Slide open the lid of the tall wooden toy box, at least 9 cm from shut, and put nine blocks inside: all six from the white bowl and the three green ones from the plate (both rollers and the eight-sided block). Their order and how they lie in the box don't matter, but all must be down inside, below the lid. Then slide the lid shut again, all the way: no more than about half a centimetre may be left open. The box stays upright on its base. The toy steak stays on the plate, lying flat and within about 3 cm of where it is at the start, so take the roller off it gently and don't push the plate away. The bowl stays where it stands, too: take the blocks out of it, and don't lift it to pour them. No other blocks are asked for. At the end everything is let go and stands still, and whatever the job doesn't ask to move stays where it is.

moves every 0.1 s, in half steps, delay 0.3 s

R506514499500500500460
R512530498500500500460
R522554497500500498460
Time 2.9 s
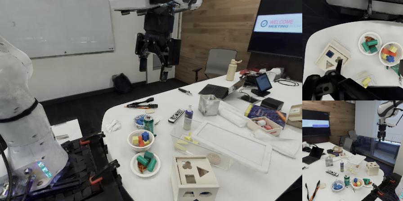C527 R496533348488599495438496578088e390445323

R532576495502500498460
R536590494501500496460
R537596492501498496460
R539596492501498496460
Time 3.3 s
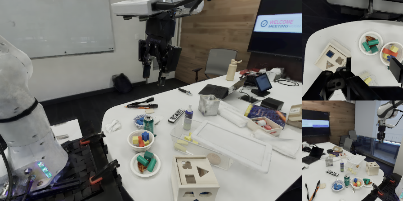C527 R498537348488599495438496579059e392444323

R539596492503498495466
R540594494503498495476
R540594494503498495486
R538594498503500495500
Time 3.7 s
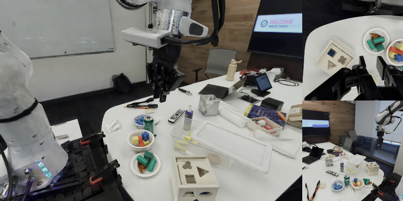C527 R503552347490599496438497579015e401443327

R538594500505500495500
R538596500505500495500
R540596500505500495500
R540596500505500495500
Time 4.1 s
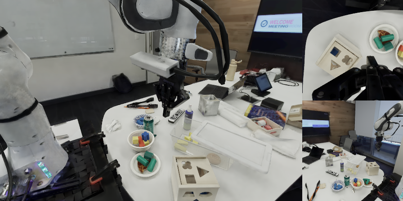C527 R509565346492600496438499579000e411443331

R540596500505498493500
R542596497503498493500
R542594497503498493500
R544594495
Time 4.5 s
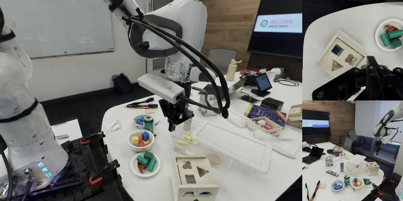C527 R514579345495600498438499579000e422444336

R546594495503500495500
R550588496
R548580496501500496500
R544568497
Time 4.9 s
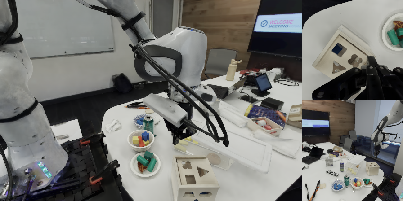C527 R518593345497600499438499579000e434448342

R538556496
R534544499501498496500
R530534499
R526526500
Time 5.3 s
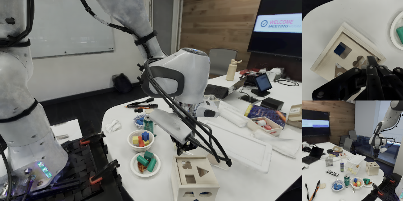C527 R522604344498600499438500579000e444453346

R522520501
R520518501
R520518501
R520520499
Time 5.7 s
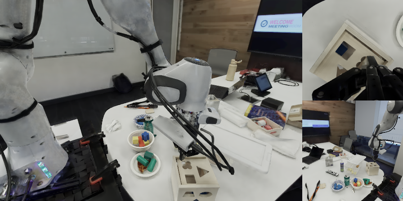C527 R524608344498600498438500578000e448456348

R518518499
R516512499
R514508502
R514502502
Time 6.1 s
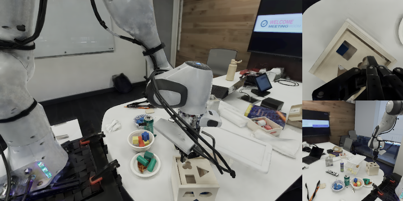C527 R526611344499600498438500578000e451458348

R512500502
R512500502
R508500501
R506502499
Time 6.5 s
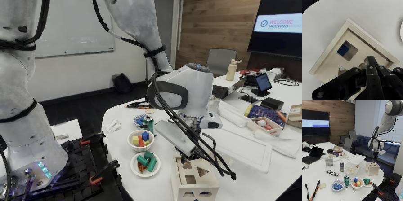C527 R526611344499600499438500578000e452459349

hold
hold
hold
hold
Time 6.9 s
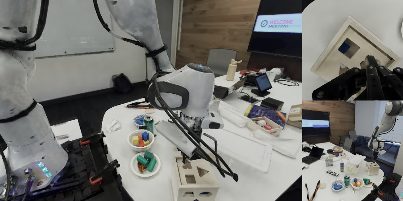C527 R527611344500600500438500578000e452459348

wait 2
R498504500
R498510500
R498512500
R498516500
R498518498
R500514498
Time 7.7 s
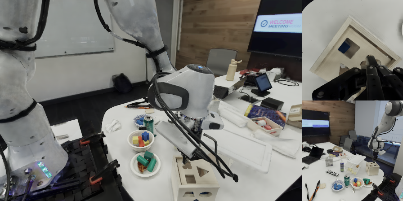C527 R527612344500600500438500578000e453460348

R500516498
R500516498
R500512500
R500514500
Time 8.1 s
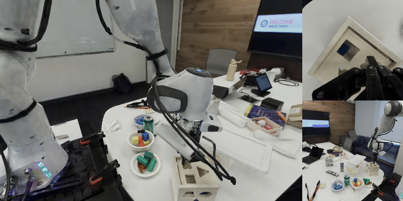C527 R527615344500600499438500578000e454461349

R502516500
R502514498
R502514498
R502514498
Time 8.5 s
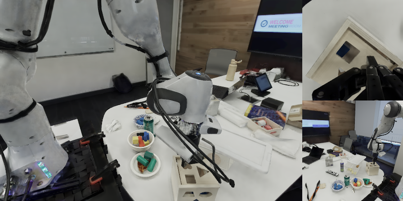C527 R527617344500600500438500578000e456462349

R502514500
R500516500
R500512500
R500508500
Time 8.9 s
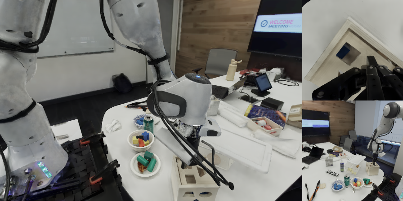C527 R527619344500600499438500578000e457463349

hold
hold
hold
hold
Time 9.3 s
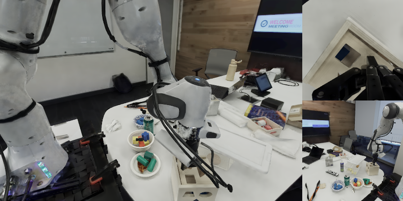C527 R527620344500600499438500578000e458464349

R500504500
R500510500
R500512500
R500516500
R500516500
R502516500
R502516500
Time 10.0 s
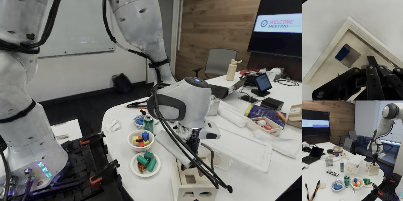C527 R527621344500600500438500578000e459465349

R502516500
R502516500
R502514500
R500514500
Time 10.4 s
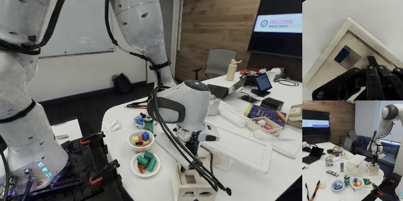C527 R527624344500600500438500578000e460466349

R498518500
R498522500
R500500500
R500500500500500500500
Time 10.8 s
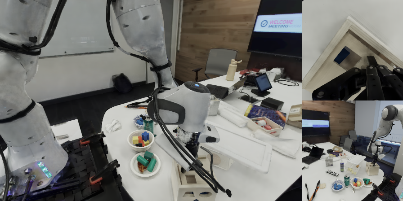C527 R527624344500600500438500578000e461467349

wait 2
R500520500
R500538500
R508538501
R514538500
R522538501
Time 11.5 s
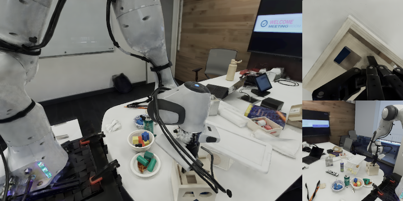C527 R528624344501600500438500578000e461467348

R532538499
R545538501499500506500
R553538500499500508500
R538538500497500509500
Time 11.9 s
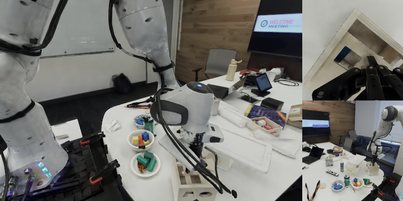C527 R533624344504600501438502578000e463469348

R536538500497498509500
R530540499495498509500
R524540500496498511500
R512540498496500511500
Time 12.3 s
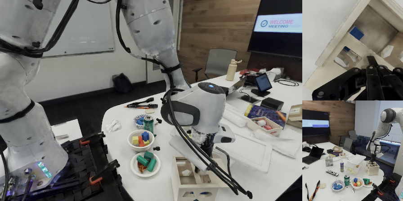C527 R542624344505600502438502579000e466472348

R508540499496500511500
R504540499496500511500
R502540498496500511500
R500540498496500511500
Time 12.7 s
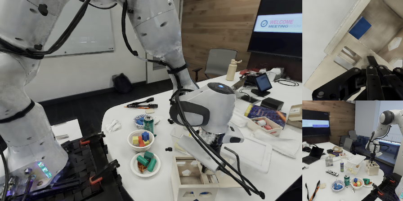C527 R548624344505600502438501578000e468474348

R496540499495500509500
R494540499493500509500
R494540499494500511500
R491540497494500511500
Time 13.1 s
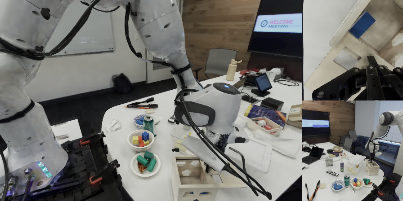C527 R552624344505600503438501578000e469476348

R488540498494500511500
R484540499494500511500
R479540497494500511500
R479540497493500509500
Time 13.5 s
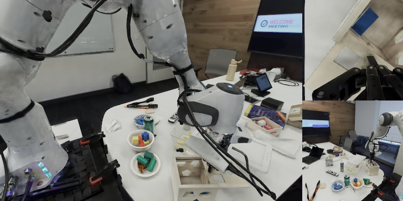C527 R554624344505600503438501578000e470477348

R479540497493500509500
R479540497493500509500
R479540497493500509500
R479540497493500509500
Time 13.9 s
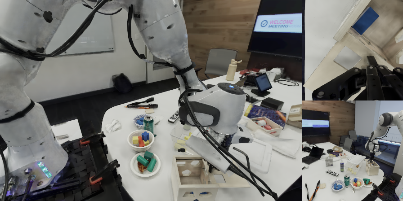C527 R554624344504600503438501578000e470477348

R479540497493500509500
R481540497493500509500
R482540499493500509500
R482540499493500509500
R482540499493500509500
R482540499493500509500
R492524499493500509500
R502510500493500509500
R502500500493500509500
R502492500493500507500
R493478497493500507500
R485462494493500507500
R472444502493502507500
R461428512495502507500
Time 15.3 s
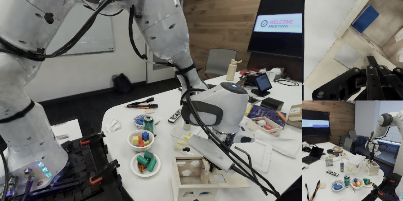C527 R555624345503600503437500578000e470477349

R442430533495502505500
R421440549495500505500
R404458560493500505540
R398470563493500505540
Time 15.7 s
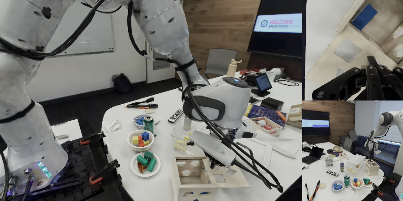C527 R555618347503600503437500578000e467475350

R402476560492500503540
R405480555492498501540
R409480553492498499534
R409480555492498499524
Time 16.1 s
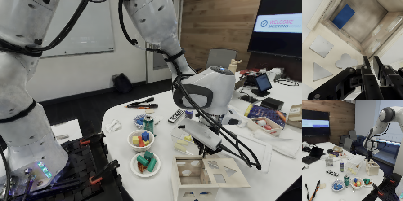C527 R545615359501600502437499577023e462469354

R409482555494498499515
R412482556494498499506
R412484556494498499500
R414486556494498499500
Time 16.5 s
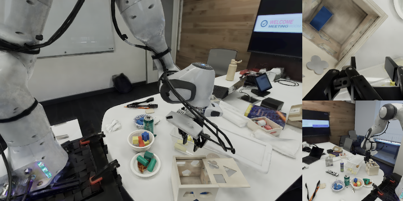C527 R536615368501600501435499576054e457466357

R414488556493498497500
R414490556495498497500
R414492556
R416494558496498499500
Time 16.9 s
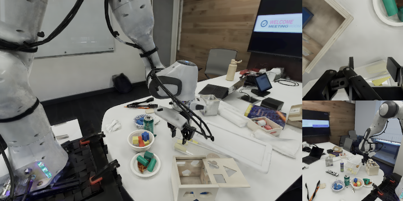C527 R525616379501600500434501575057e452463362

R416494558
R418496557
R418498557495498497500
R420498555495498497500
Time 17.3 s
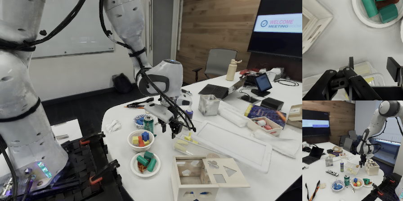C527 R514617390501600499432502574057e448462367

R420500555495498497500
R420502555
R441498534
R446500531496498499500
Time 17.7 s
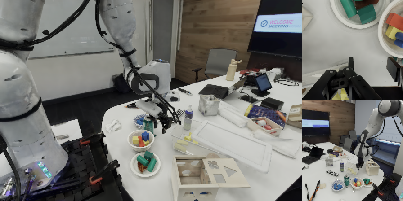C527 R504619400502600498431503573057e444462372

R453502526
R455502525
R457504523
R460506518
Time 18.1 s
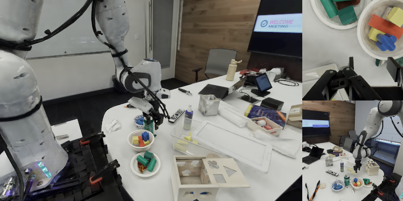C527 R496620408502600498430503572057e440462375

R466506513
R471504509
R476504504
R478502503
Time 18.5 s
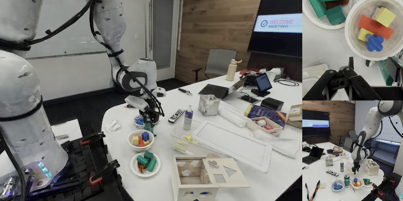C527 R492621412502600498430503571057e438462377

R478502503
R478502503
R480502503
R484502499
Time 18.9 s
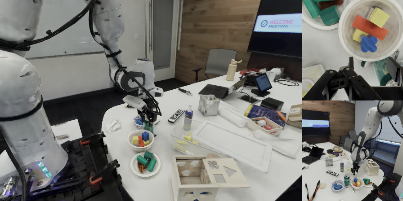C527 R490622415502600498430503571057e437463379

R487500496
R489500494
R491500493
R491500493
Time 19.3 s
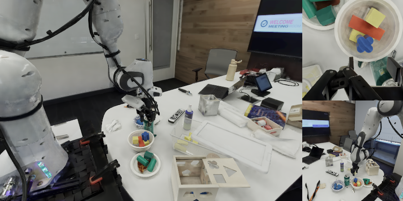C527 R488622416502600498430503571057e437463379

R491500493
R491500493
R493498493
R497496492
R501496494
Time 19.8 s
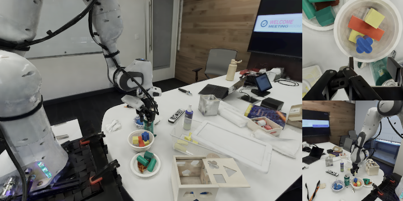C527 R487622416502600497430504572057e437463380

R501494496
R502494500
R500494500
R498494502
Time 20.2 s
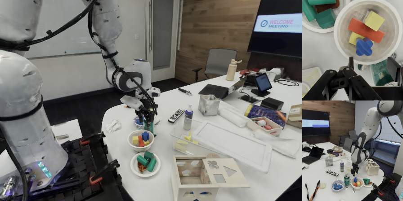C527 R487622415503600496431505572057e436463380

R498496502
R498496500
hold
hold
hold
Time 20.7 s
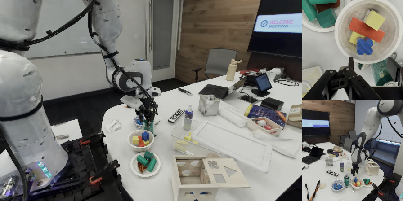C527 R487622415503600496431505572057e436462380

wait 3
R500522502498502498500
R502542502
R502566502
R506586501
R507588505
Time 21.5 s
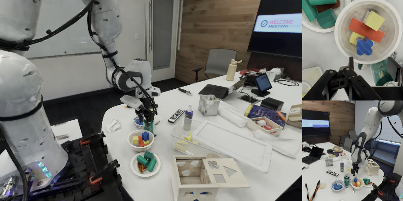C527 R487622415503600496431505572057e437463380

R511584506
R514564510
R514544514
R515530516
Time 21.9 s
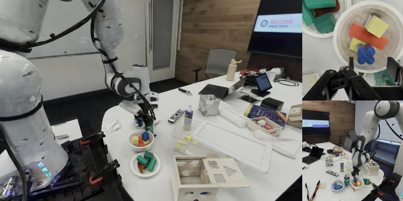C527 R485631413504600494430506571057e439467384

R513520516
R510518515
R510518513
R509528509
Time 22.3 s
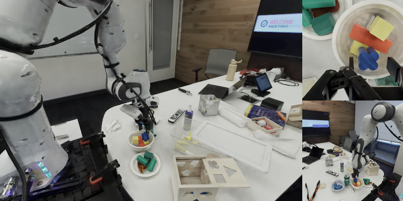C527 R486634413504600494430507571057e441471386

R507536505
R505536503
R502534502
R502522502500500500460
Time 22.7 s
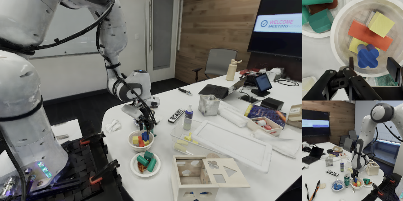C527 R487636414504600495431506572057e443473387

R502512502500500500460
R502504502500500500460
R502500502502500500460
R500500502500500500465
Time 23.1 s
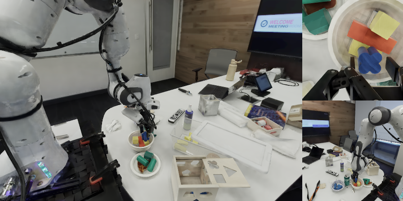C527 R487640414504600495431506572043e445476388

R500500500500500500465
R500500500500498500465
hold
hold
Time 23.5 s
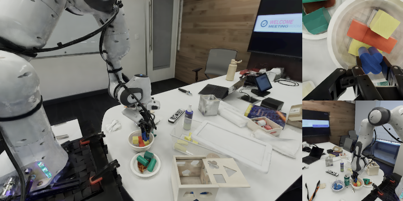C527 R487640415504600495432506573035e445476388

hold
hold
R495490497
R491480495
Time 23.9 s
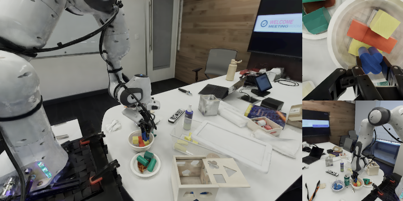C527 R487640415504600495431506572035e445476388

R491460495
R491440493
R496416485
R497400470
R506398450500502502490
